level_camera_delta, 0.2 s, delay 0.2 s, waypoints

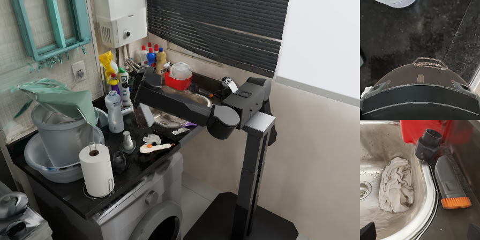R 245 1009 1793, -62 34 70, 73 -5 68, 70. L -232 921 1512, -17 99 0, 29 5 96, 74. Camera 1097, 0 56 83, 100 0 0

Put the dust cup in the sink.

R500500500500500500501 L497491500501499501459
